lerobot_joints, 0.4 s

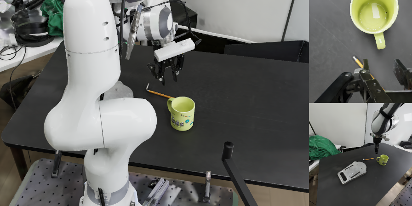R joints 21 15 -27 -133 -7 143 -34, 500 -87 143, -8 -18 -98, -57 82 -10, 42. Camera -598 -236 1045, 72 13 -68, 18 -98 0
{"j1.pos": 21.2, "j2.pos": 14.5, "j3.pos": -27.2, "j4.pos": -132.9, "j5.pos": -6.9, "j6.pos": 143.1, "j7.pos": -34.2, "grip.pos": 48}

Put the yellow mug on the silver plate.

{"j1.pos": 15.4, "j2.pos": 1.7, "j3.pos": -29.3, "j4.pos": -147.9, "j5.pos": 2.5, "j6.pos": 150.3, "j7.pos": -35.7, "grip.pos": 48}
